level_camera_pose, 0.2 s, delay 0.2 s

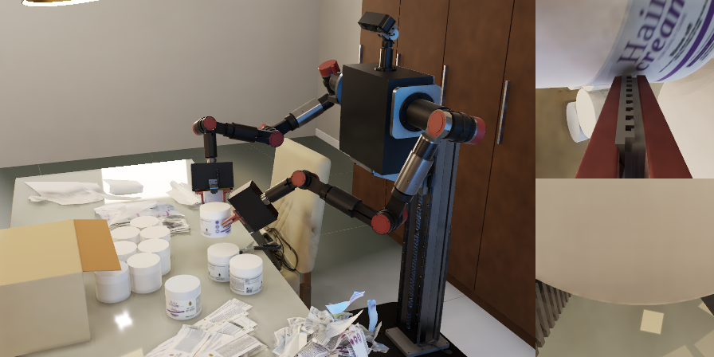R -181 772 1807, 6 91 -41, -98 -2 -19, 60. L -134 772 1702, -78 59 20, 60 80 1, 0. Camera 941, 0 34 94, 100 0 0
R455693702506591459402498481060 L467693675422559520560580501000

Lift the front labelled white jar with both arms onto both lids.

R464693686506591459402498480058 L476693660421557523558581501000
